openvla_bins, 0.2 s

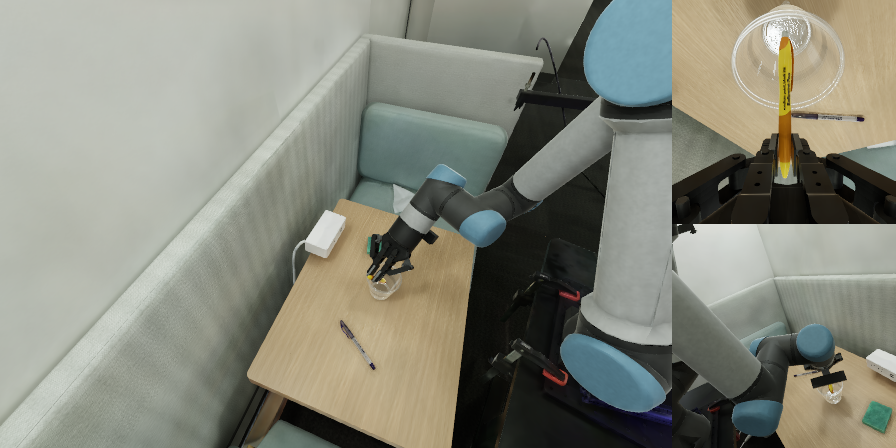R 99 122 809, -52 78 35, 62 62 -48, 11. Camera 817, 6 -65 -75

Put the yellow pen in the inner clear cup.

128 129 129 128 128 128 0
